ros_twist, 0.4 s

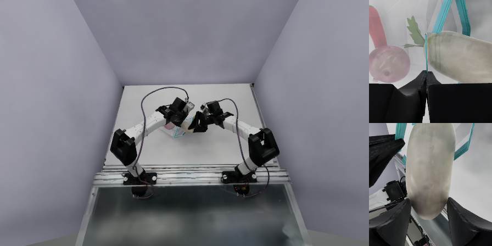R 268 -23 149, 13 80 -59, -3 -59 -81, 46. L 315 54 148, 43 -29 -86, -65 -75 -8, 1. Camera -152 13 951, 50 1 -87, -1 -100 -2

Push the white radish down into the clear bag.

right_twist: {linear: {x: -0.001, y: -0.001, z: 0.002}, angular: {x: -0.01, y: 0.01, z: 0.01}}
right_gripper: {position: 0.036}
left_twist: {linear: {x: 0.004, y: 0.001, z: 0.002}, angular: {x: 0.01, y: -0.02, z: 0.02}}
left_gripper: {position: 0.000}
